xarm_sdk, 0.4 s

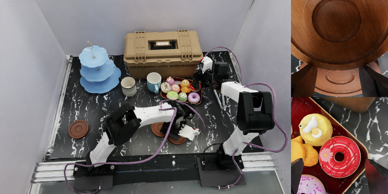R 440 -260 88, 71 37 -59, 45 -89 -2, 75. L 179 -61 26, -4 -10 -99, -85 53 -1, 52. Camera -163 50 934, 52 0 -86, -4 -100 -2
right.set_servo_cartesian([439.6, -259.8, 88.2, -178.0, -53.6, 25.1])
right.set_gripper_position(705)
left.set_servo_cartesian([179.4, -61.0, 26.1, -179.1, -5.9, -121.8])
left.set_gripper_position(484)

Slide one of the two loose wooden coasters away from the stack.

right.set_servo_cartesian([439.6, -259.7, 87.5, -177.9, -53.5, 25.0])
right.set_gripper_position(710)
left.set_servo_cartesian([172.3, -70.5, 28.9, -179.5, -7.2, -121.8])
left.set_gripper_position(472)
